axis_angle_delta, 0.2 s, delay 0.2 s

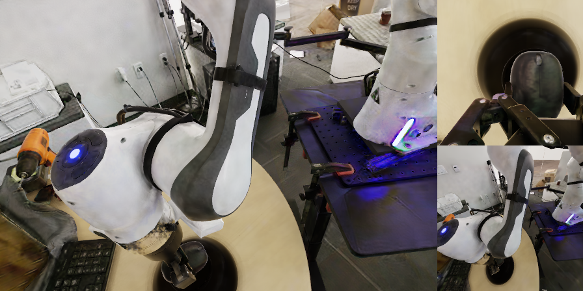R 542 257 107, -10 -5 -99, -39 92 -1, 62. Camera 427 458 616, 2 -71 -70, -99 9 -12

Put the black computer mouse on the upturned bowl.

position: -0.2 0.4 -0.3; rotation: -0.21 0.93 -0.29 1.8; gripper: 2.3
